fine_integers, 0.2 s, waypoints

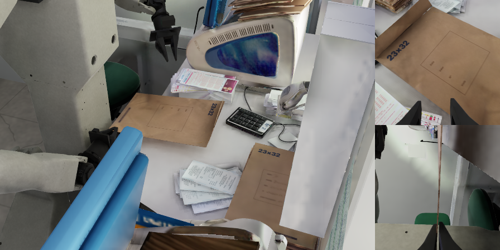R 137 -3 37, 5 100 -3, 6 -4 -100, 2. L 239 247 176, 48 -66 -57, -82 -58 -2, 27. Camera 705 -997 989, -24 73 -64, 95 31 0
13710,-348,3687,-16058,-94,-908,216,23945,24715,17621,21879,-11457,11527,2683

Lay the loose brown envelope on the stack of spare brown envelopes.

14931,-1774,8127,-15793,382,-928,0,23945,24715,17621,21903,-11443,11527,2734
